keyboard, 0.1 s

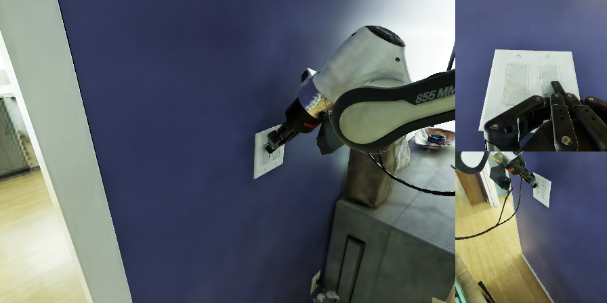R 108 281 627, -43 79 45, -72 1 -70, 0. Camera 669, 0 42 91, 100 1 0

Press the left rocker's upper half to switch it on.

> a1 w1
